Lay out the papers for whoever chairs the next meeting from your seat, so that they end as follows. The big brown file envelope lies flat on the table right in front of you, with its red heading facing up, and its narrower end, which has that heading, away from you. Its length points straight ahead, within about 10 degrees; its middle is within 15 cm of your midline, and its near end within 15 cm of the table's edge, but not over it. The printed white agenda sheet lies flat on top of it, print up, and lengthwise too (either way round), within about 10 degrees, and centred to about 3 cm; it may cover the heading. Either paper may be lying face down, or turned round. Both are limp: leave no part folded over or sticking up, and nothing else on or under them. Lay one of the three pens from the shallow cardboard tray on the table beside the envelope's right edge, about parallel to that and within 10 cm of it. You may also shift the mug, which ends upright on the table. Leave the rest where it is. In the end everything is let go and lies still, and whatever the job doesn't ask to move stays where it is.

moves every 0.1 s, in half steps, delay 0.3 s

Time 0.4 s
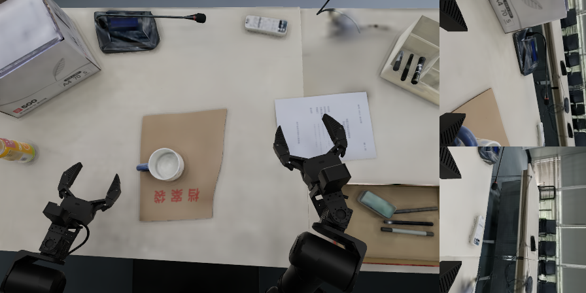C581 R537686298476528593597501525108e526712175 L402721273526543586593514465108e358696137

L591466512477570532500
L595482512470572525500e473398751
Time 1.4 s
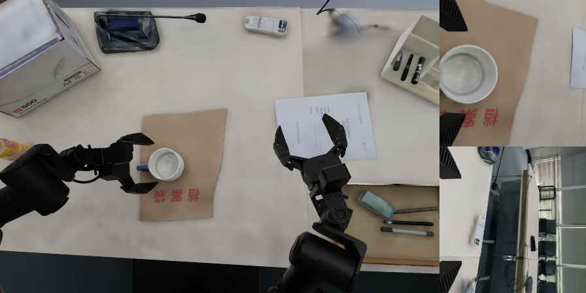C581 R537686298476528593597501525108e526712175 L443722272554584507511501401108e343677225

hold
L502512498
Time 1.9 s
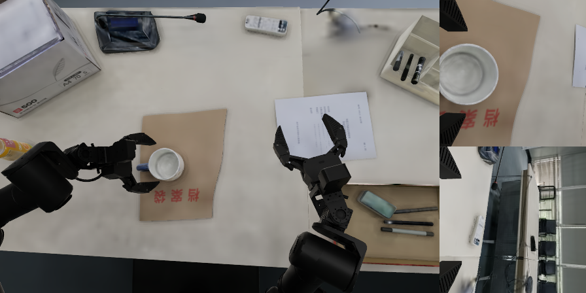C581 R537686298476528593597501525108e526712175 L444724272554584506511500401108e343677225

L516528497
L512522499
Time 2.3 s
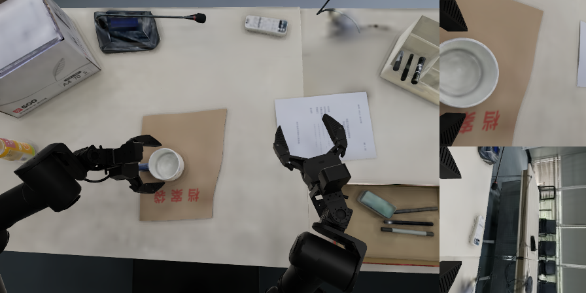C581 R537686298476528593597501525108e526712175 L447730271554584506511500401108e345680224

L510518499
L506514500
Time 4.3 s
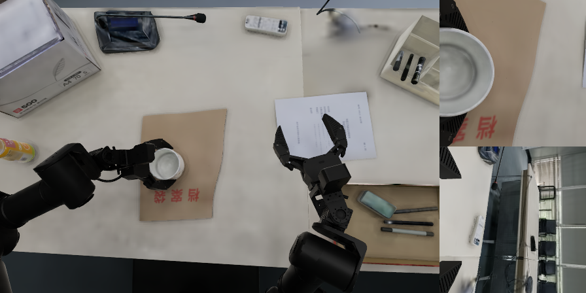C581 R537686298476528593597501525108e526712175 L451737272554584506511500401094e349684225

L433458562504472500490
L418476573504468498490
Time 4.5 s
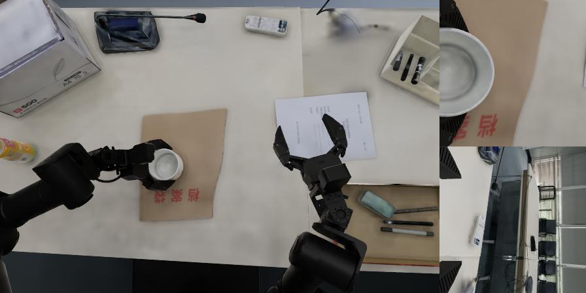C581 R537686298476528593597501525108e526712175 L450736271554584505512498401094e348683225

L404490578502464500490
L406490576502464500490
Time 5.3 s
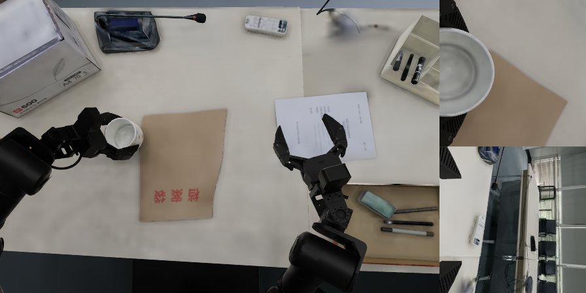C581 R537686298476528593597501525108e526712175 L416731298545584529555500417094e340681218

L413506569502468500490
L427512562502472500490
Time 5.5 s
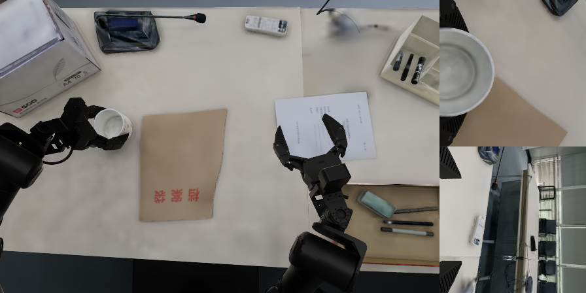C581 R537686298476528593597501525108e526712175 L407731306541584535565500424094e340682217

L463522535502484498490
L485526517502492498490
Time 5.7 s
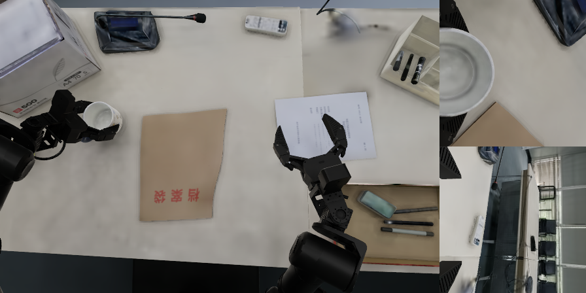C581 R537686298476528593597501525108e526712175 L397733313536584540574500433094e339681217

L500518506
L500506504
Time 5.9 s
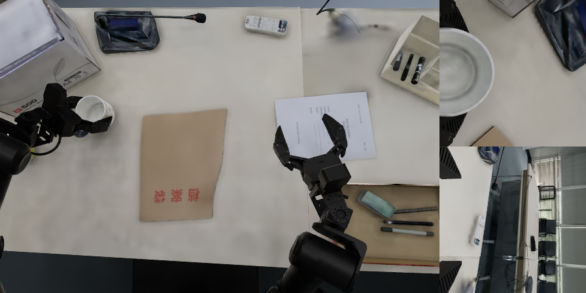C581 R537686298476528593597501525108e526712175 L391735318532584543580500440094e340682217

L500498506
L500496504e494490502
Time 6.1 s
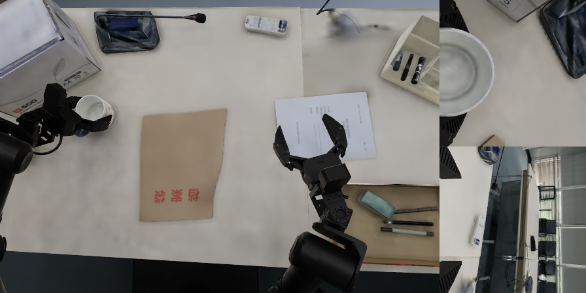C581 R537686298476528593597501525108e526712175 L390739319532584543581500441094e341683217

L500496502e494490502
hold
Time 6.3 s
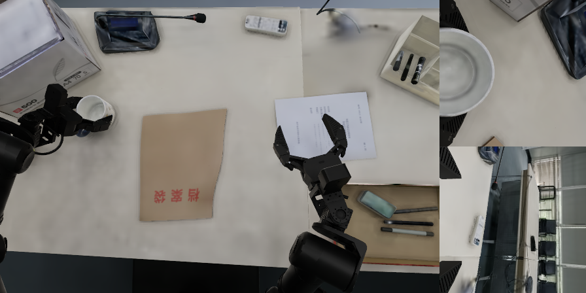C581 R537686298476528593597501525108e526712175 L390739319532584544581500442094e341683217

L500496502
L500496502
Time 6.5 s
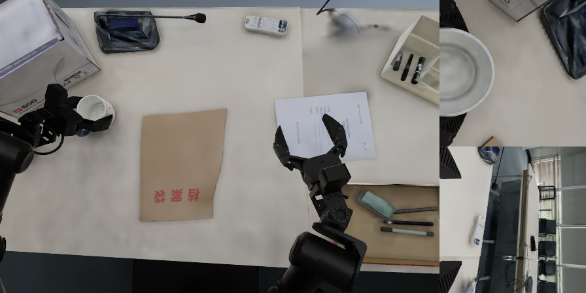C581 R537686298476528593597501525108e526712175 L390739319532584544581500442094e341683217

hold
hold
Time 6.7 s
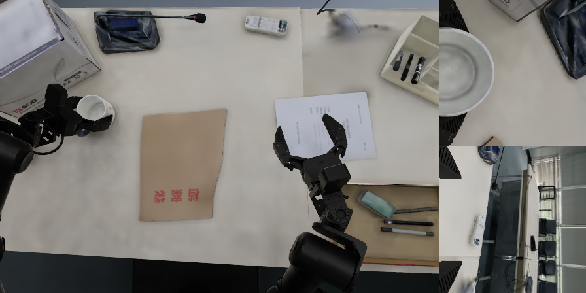C581 R537686298476528593597501525108e526712175 L390739319532584544581500442094e340683217

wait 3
R482510503497496486476 L500500502500500500515
R464520507494490472476 L500502500500500500515
R425538512488480447460 L502502500500500500513
R401554518482472427460 L500504498500500500507
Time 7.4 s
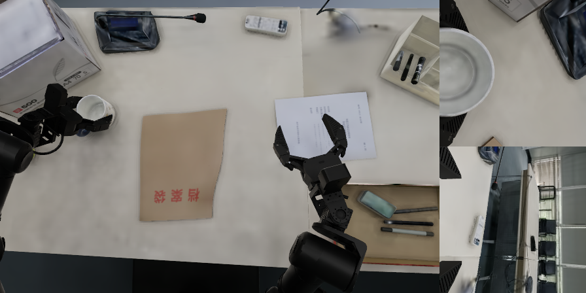C581 R537687299477529593597499525107e527712175 L390739319532584544581500442094e340683217

R373566519476462424460 L497492490
R371566519474458424469 L491478485
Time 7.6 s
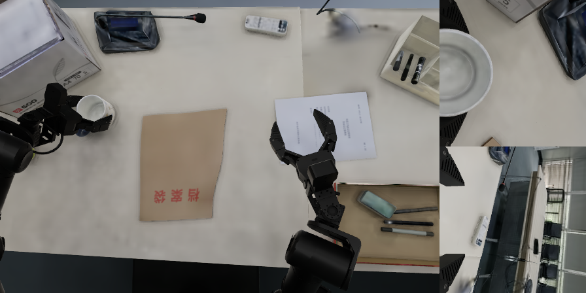C581 R533689300478535591595487528088e534710174 L390739320532584544581500442104e340682217

R371562523474454428481 L480452476
R376558526472454434492 L475432466
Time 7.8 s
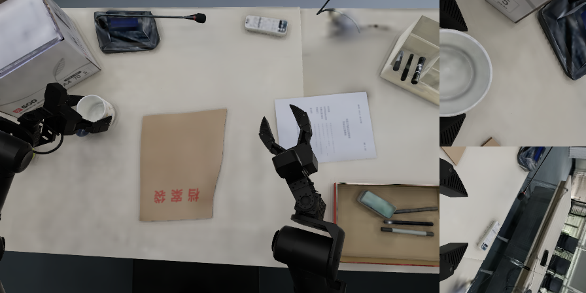C581 R523695302480547586585466539061e546704178 L390738319532584545581500442108e340682217

R376558528469454440500e485372700 L470420458502498500500e459466469
R370558533467450441500e444366695 L468420453506494498500e456468457
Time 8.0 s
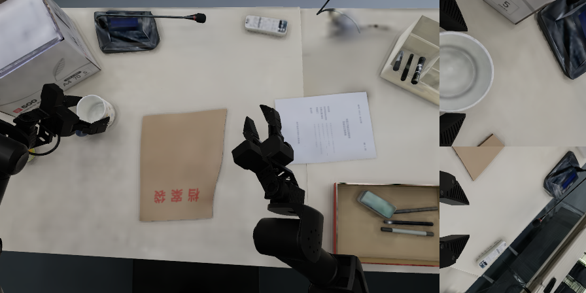C581 R510703303481561577568451555041e557694192 L389735318532584544581500442108e339681216

R371560539463452445500e409370678 L458426435515482493500
R369562539462454451500e377380657 L457432417525472488500
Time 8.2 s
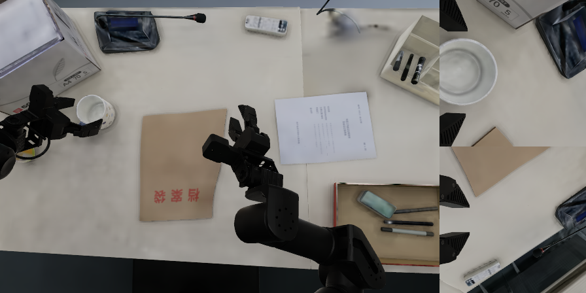C581 R498709305483572568549447569037e559684209 L387727314532584544581499442108e335678214

R377554542463464463500 L462458427519476490500
R387552540464476473500 L472472448513482493500e480502407
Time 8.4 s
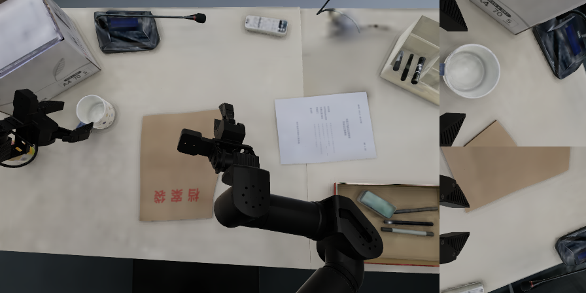C581 R485717306485582555528450582036e553673226 L384718309532581549583500445108e331676208

R416560529474486482500 L486490473506492496500e475474446
R442566521485494489500 L491506489
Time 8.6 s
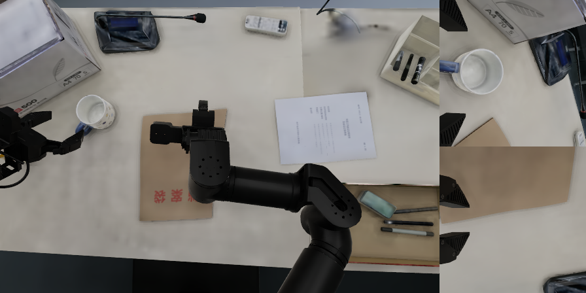C581 R471724309491591539507461592036e541663240 L380711302531575558588500453108e328679196

R469558509490500495500 L500510494
R480540502494500497500 L502506496
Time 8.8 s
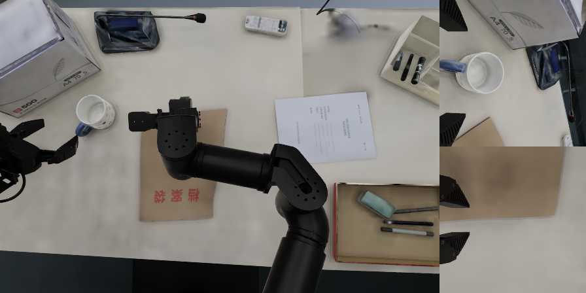C581 R459730312495596527497473596036e527658247 L378708298530571563591500458108e327680189

R494520500 L502504496e490482497
R498508498 L502504496e490482497
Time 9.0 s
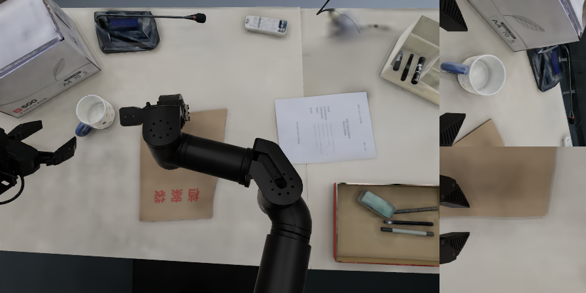C581 R454736314498597523494477597036e518658249 L377708297529571564591500458108e325678187

L496506498
hold
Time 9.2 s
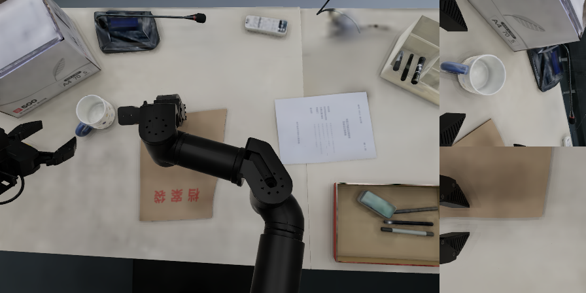C581 R453739315499598521494479598036e515659249 L378708297530571563591500458108e325678186

hold
hold
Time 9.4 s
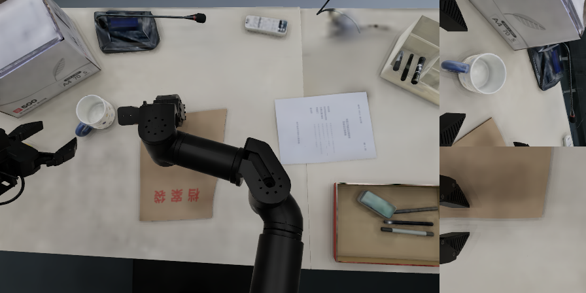C581 R453739315499598521494479598036e515660249 L377709297530572563591500458108e324676186

R496506496
R494510497
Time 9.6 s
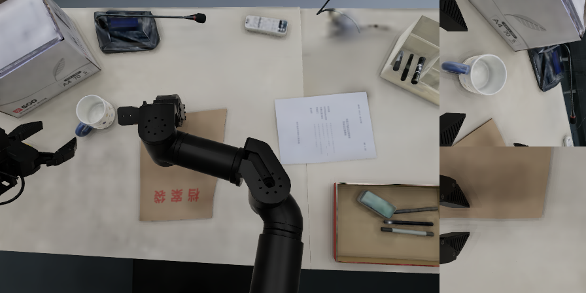C581 R453740315499598521494479598036e514660249 L377709297529572563591500458108e324676186

R494512497
R494512499
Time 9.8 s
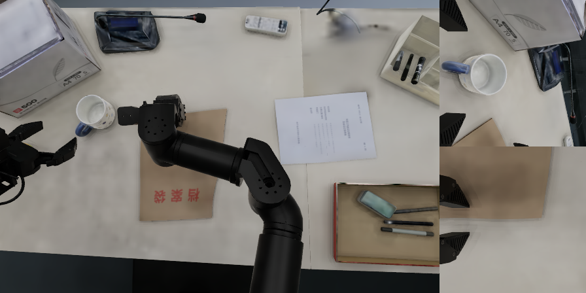C581 R453740314499598521494479598036e514660249 L377709297529572563591500458108e324676186

R492512499
R492512499
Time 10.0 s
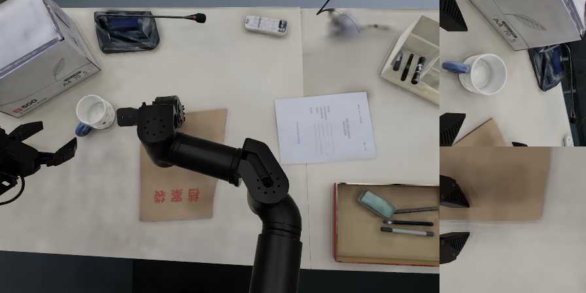C581 R452741314499598521494479598036e514660249 L377709297530572563591500458108e324676186

R496514498
R500500500
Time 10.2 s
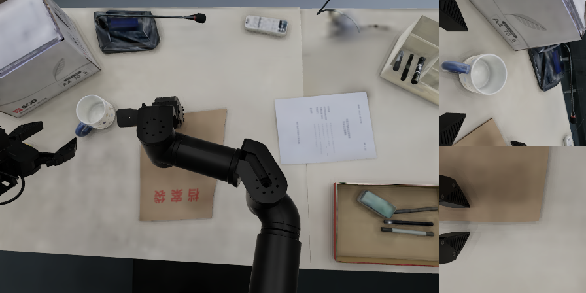C581 R451742314499598521494479598036e513661249 L377709297530572563591500458108e324676186

R500500500
hold
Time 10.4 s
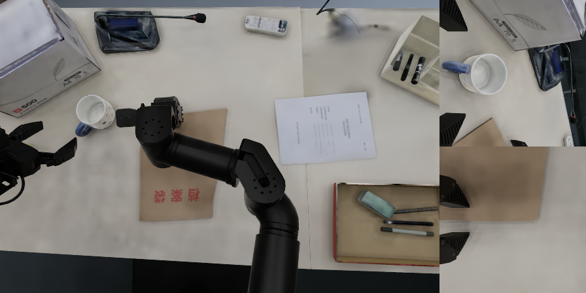C581 R451742314499598521494479598037e512661249 L377709297530572563591500458108e324676186

hold
R500500500500500500481
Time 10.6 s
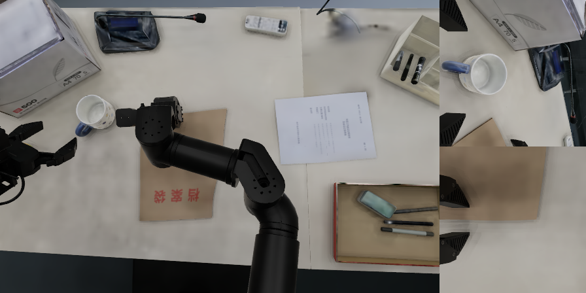C581 R450742314499598521494479598037e512661249 L377709297530572563591500458108e324676186

R500498500500500500481
R500500500502500500468
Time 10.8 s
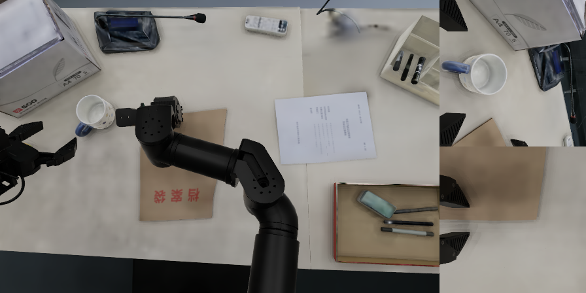C581 R450742314499598521494479598037e512661249 L377709297530572563591500458108e324676186

R500500500502500500477
R500500500500500500487
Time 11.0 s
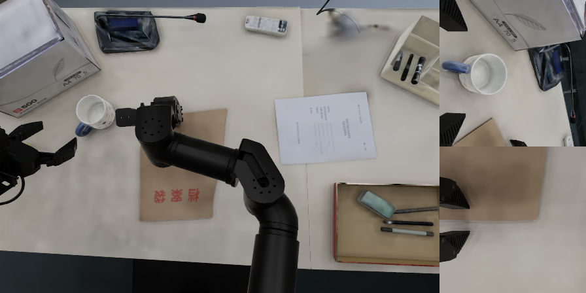C581 R450742314499598521494479598028e512661249 L377709297530572563591500458108e324676186

R502500500500500500492
R502498500500500500492
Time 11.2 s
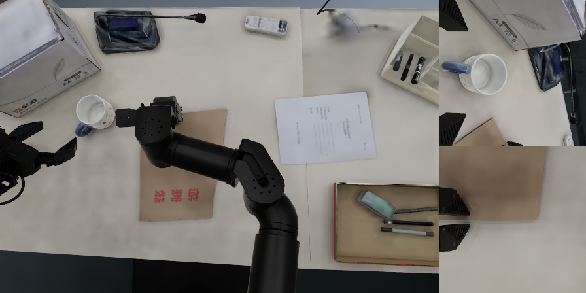C581 R450742314499598521494479598011e512661249 L377709297530572563591500458108e324676186

R500498500500500500492
hold
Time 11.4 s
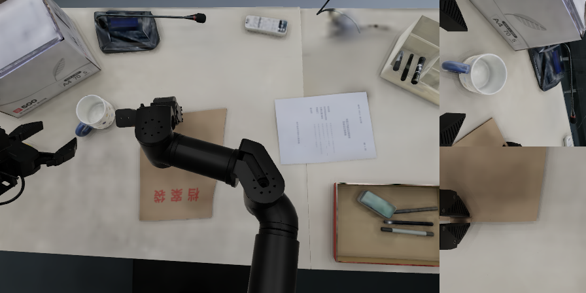C581 R450742314499598521494479598009e512661249 L377709297530572563591500458108e324676186

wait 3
R490492497504494502492
R477484494508486501492
R448484480512464503492
R423488468516446505492
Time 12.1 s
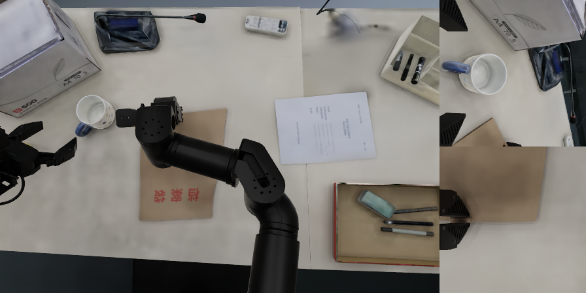C581 R450742314499598522493478597009e512661249 L377709297530572563591500458108e324676186

R418496451510440503492
R419500445504438500492
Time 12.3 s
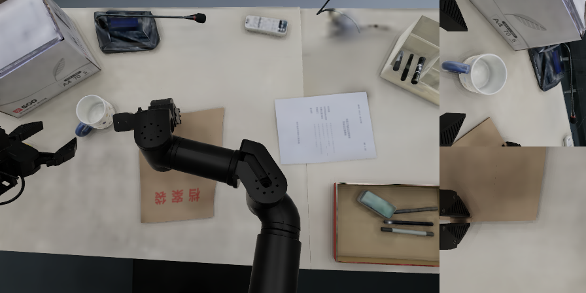C581 R447740313496597525486475596009e514661249 L377709297530572563591500458108e324676186

R427498438502436498492
R432498431500436498492
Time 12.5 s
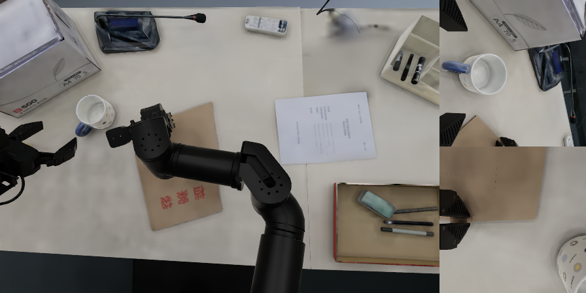C581 R438739309489595528467470589009e516660249 L377709297530572563591500458108e324676186

R442500425496436494492
R447500422493438491492e478492504
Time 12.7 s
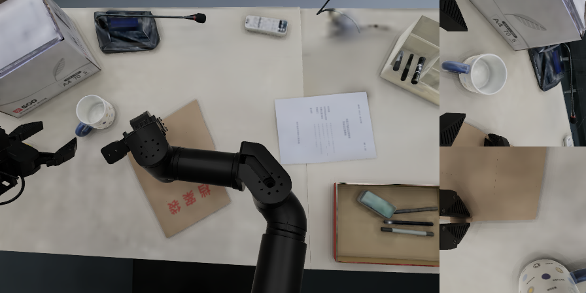C581 R429739302483595526447469579009e516659249 L377709297530572563591500458108e324676186

R455498419495438488492e470494502
R461498413495440486492
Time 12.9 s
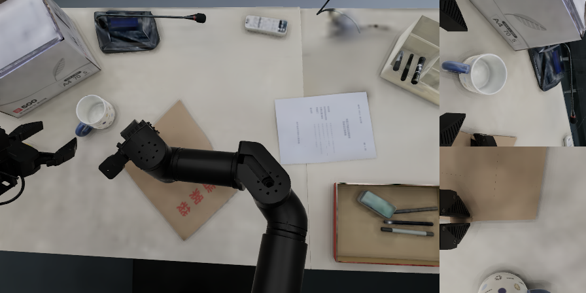C581 R422739294478596520430471565009e516657250 L377709297530572563591500458108e324676186

R472500410495440484492
R480498409497438484492
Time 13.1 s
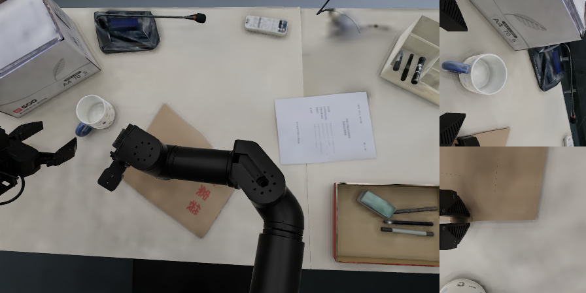C581 R417739286478597512415475547009e513656250 L377709297530572563591500458108e324676186

R494500408501438486492
R500500408501438490492e480510498
